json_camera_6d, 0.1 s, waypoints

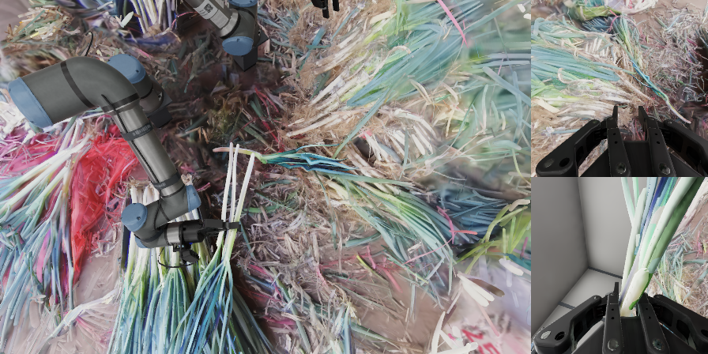R -92 157 905, 99 -12 -10, 15 47 87, 22. L 199 -506 871, 29 58 76, -78 61 -16, 36. Camera 1342, 4 -23 -97
{"right": {"position": [-0.092, 0.157, 0.905], "rotation": [0.058, 0.875, -0.480, 0.150, 0.468, 0.871], "gripper": 0.022}, "left": {"position": [0.199, -0.506, 0.871], "rotation": [0.556, 0.548, -0.625, -0.779, 0.607, -0.160], "gripper": 0.036}}

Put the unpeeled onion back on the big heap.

{"right": {"position": [-0.166, 0.198, 0.876], "rotation": [0.004, 0.876, -0.482, 0.118, 0.479, 0.870], "gripper": 0.021}, "left": {"position": [0.199, -0.506, 0.871], "rotation": [0.556, 0.548, -0.625, -0.779, 0.607, -0.160], "gripper": 0.036}}
